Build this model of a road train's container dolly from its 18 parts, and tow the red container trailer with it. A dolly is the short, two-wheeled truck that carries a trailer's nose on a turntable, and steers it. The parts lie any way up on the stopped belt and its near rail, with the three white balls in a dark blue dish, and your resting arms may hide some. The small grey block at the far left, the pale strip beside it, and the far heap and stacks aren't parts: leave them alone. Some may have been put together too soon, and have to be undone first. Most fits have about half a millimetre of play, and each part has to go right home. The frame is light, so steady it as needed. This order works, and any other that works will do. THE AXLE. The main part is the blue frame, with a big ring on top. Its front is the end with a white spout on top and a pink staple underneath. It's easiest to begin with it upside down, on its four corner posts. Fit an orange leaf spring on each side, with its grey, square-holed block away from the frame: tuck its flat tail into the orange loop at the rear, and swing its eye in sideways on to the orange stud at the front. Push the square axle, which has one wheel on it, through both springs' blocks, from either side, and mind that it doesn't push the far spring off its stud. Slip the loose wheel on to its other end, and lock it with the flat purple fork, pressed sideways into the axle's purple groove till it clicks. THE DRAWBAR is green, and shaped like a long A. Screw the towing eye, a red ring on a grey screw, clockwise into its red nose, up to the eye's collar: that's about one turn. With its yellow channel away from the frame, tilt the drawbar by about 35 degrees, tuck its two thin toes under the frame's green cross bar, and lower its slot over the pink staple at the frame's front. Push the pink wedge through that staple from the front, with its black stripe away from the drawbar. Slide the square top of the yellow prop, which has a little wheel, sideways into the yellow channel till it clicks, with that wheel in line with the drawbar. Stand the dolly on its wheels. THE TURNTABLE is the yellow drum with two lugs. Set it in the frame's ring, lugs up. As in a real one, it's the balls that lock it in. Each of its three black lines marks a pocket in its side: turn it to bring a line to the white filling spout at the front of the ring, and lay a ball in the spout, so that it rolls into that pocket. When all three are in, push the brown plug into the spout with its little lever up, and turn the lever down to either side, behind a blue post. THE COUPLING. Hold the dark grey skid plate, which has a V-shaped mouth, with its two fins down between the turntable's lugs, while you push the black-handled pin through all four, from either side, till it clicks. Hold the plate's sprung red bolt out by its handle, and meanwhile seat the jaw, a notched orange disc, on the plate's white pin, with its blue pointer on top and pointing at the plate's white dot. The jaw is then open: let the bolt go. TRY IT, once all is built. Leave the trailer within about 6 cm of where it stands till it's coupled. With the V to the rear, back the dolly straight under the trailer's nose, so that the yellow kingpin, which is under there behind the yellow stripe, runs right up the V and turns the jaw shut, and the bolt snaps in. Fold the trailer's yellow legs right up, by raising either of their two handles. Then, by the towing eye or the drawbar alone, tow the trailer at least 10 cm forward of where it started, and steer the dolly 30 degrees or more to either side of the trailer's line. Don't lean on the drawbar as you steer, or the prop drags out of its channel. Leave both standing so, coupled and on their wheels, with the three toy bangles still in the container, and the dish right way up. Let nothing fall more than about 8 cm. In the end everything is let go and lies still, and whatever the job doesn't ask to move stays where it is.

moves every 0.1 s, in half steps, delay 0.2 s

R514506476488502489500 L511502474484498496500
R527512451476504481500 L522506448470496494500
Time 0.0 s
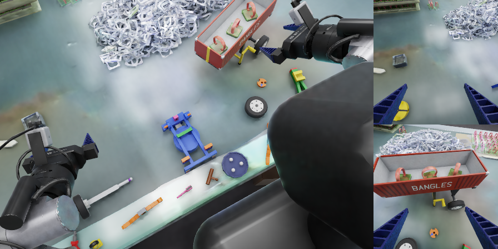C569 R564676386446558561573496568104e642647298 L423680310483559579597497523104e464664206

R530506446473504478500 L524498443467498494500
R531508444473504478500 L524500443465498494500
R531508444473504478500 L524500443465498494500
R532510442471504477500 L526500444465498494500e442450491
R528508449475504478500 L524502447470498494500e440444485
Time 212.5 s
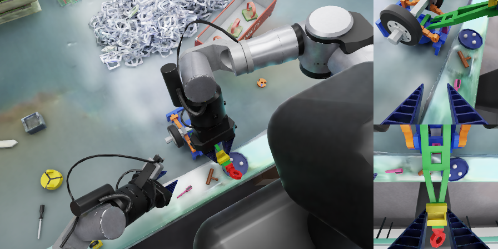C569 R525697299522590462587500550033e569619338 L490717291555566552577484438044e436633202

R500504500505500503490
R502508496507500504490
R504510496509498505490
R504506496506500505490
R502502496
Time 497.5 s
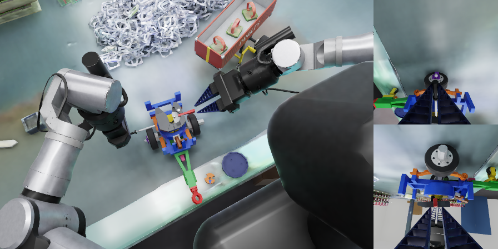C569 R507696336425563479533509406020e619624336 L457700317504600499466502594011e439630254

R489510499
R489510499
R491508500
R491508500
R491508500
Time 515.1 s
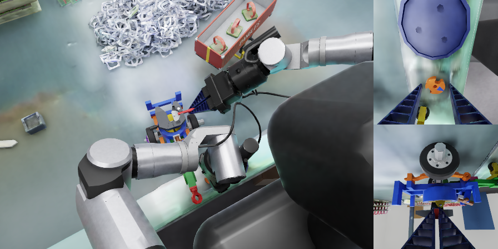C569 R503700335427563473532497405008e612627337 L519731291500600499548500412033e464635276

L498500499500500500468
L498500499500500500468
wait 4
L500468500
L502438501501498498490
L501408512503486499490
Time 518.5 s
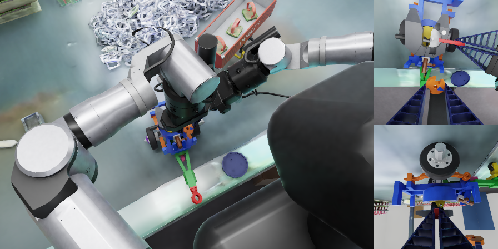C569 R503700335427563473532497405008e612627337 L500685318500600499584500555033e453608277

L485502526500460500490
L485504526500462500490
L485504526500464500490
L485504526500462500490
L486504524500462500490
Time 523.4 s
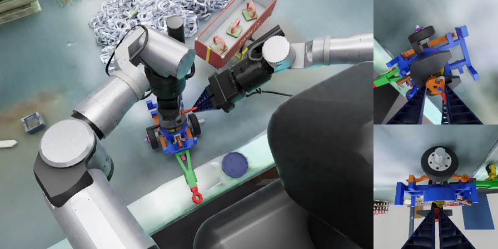C569 R505700336427563473532497405008e614626337 L492694332501600496507504600033e458614280

hold
hold
L502500501
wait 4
L500504500
L500508500499498502490
L500510500
L500512500
L500508500
L500500500
hold
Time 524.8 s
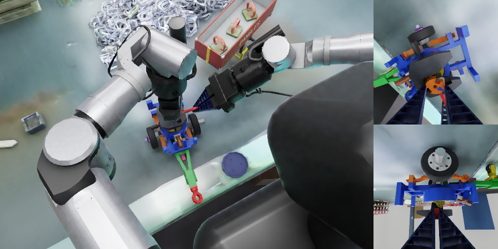C569 R506700337427563473532497405008e614626337 L492695333500600495506505600033e459614280

hold
hold
L500506500
L500512500501500498490
L500500500500500500490
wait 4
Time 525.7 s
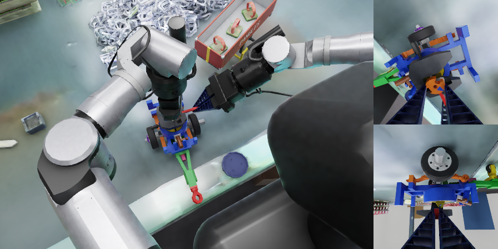C569 R506700337427563473532497405008e614626337 L492695333500600495506505600033e459614280

L500500500500500500514
L500500500500500500506
hold
hold
hold
hold
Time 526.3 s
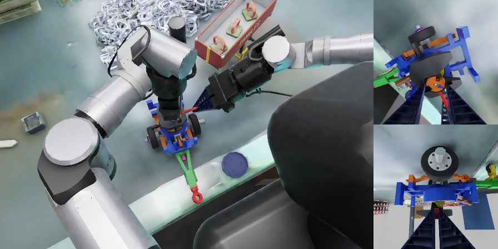C569 R506700337427563473532497405008e614626337 L492695332500600495506505600039e459614280

hold
hold
hold
hold
hold
R496500498
R493500496
R493500496
hold
hold
hold
hold
hold
R500500500
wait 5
R500500500500500500514
R500500500500500500512
R502500501500500500509
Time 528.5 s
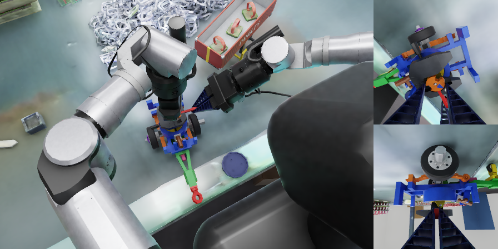C569 R505700336427563473532497405010e614626337 L492695333500600495506505600039e459614280

hold
hold
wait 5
R517484506 L499484502
R536468514 L499470502
R543460517 L500460504
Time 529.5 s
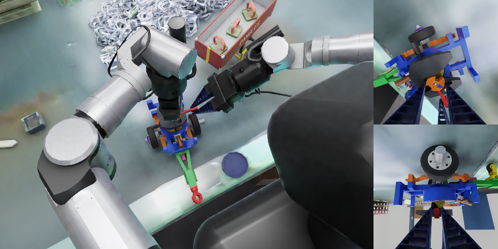C569 R506699337427563473532497405018e615625337 L492695332500600495506505600039e458613280

R543460513 L498460504
R526448511504496497505 L502482487503510499495
R509436509508494493505 L505502473503520499495
R499426506511494492500 L508512466502524501500
R502452501507496495500 L505508478502514501500
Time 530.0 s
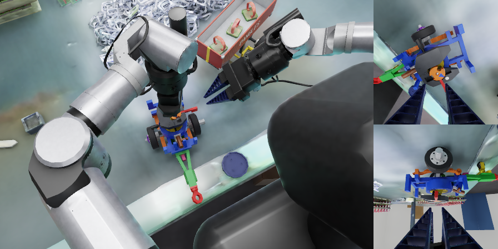C569 R514686341429566474533498406023e622615336 L493689330501600496513504599034e456611279

R506456510511492492500 L504510475502516501500
R512448520513490487500 L504514466502522501500
R508436529515490488500e493458505 L508514462502524501500
R516450535519488480500e483466507 L508516457503528499500
R519452550523486476500 L510518449503534499500
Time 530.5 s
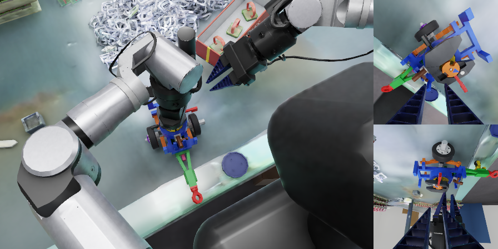C569 R517672344438575476540504408023e620603338 L495691323500600498530502595034e452612275

R517466556523484476500 L511520443502536501500
R519486555522484475500 L515520445504538502500
R524498555521482472500 L512520446504536502500
R523498556521482472500 L513520444502536501500
R521500556518482473500 L513520444502536501500
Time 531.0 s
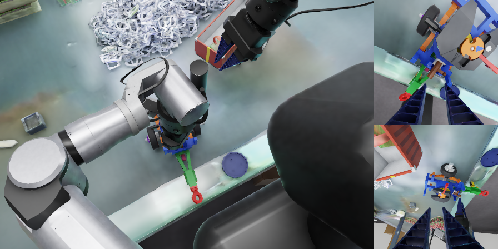C569 R523666357461591485555510417023e611596341 L499696310499600502559499581034e447614271

R522502554516482472500 L513520444502536501500
R522506554516482472500 L513520444501536503500
R522510554516482472500 L513520444503536504500e495522488
R513506531509490482500 L506512465502522501500e496518491
R508508520507492486500 L507510468500518500500
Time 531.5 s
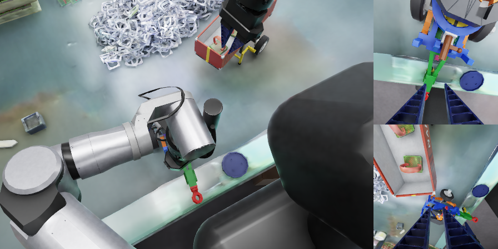C569 R530668370487599495571506430023e597594343 L502701296498600505582499557034e445616268

R510512521509488482500 L506512470501522503500
R506512519507488481500 L507514463501522503500
R503506513505494489500 L504508479502512501500
R502502505 L502506483500510500500
L502506483499512502500
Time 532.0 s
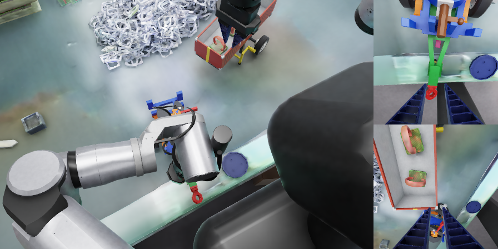C569 R532670374500600500577500436023e588594343 L504703289498600506590499543034e445618267

L503506481499512502500
L503506486502510501500
L502506487502508501500
L501504485500508500500
L502504487500508500500
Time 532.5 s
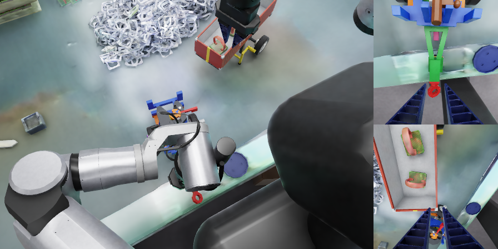C569 R532670375500600500577500436023e587594343 L505705286498600506594499535034e445619267

L501504489501506503500
L499504493
hold
hold
hold
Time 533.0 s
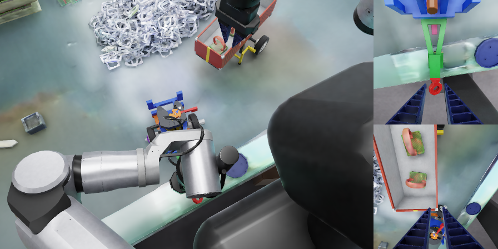C569 R532670375500600500577500436023e587594343 L505705283498600507595500531034e445620267

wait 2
L499518502
L499532502
L500534500496500498500
L499528502
L498518504
L500514500
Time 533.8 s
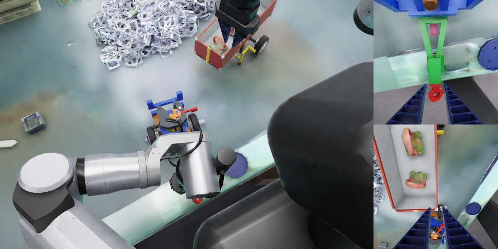C569 R532670375500600500577500436023e587594343 L505711284498600506595500531034e445623266

L499514502
L499514502
L499514502
L500514500
L500514500
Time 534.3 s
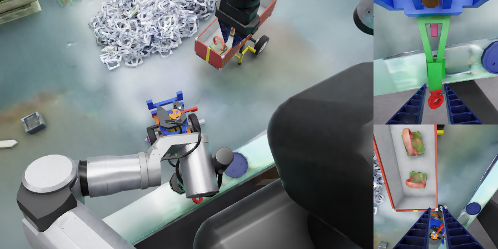C569 R532670375500600500577500436023e587594343 L505715284498600506595500531034e446625266

L499510502
L499504502
hold
hold
hold
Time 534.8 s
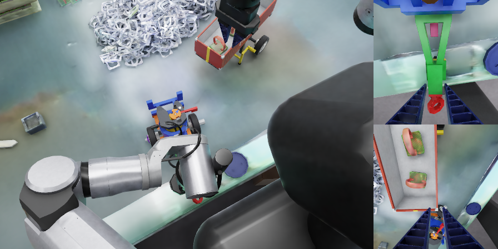C569 R532670375500600500577500436023e587594343 L505716284498600506595500531034e446626266

hold
hold
hold
L500500500500500500466
L500500500500500500466
L500500500500500500479
L500500500500500500479
L500500500500500500479
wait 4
R502528501 L481496497500512500490
R502556501497500501500 L462490494501522498490
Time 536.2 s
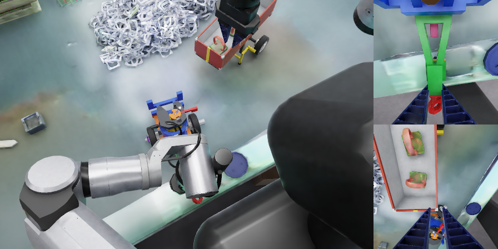C569 R532670375500600500577500436023e587595343 L505716284498600506595500531022e445625264

R506562496 L451492491504528500490
R504548497 L450496493508530502490
R501526498 L449498494508530502490
R501512498 L449496499509530500490
L449496503509530500490
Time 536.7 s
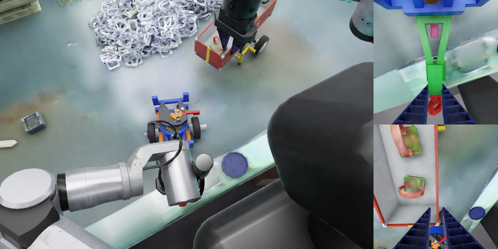C569 R532681375500600499577500436023e587599344 L493716282500600510600499506022e438619257

L449498503509530500490
L449498508507530499490
L452496511507530499490
L451496518510530498490e481476452
L451498518508530497490e484480452
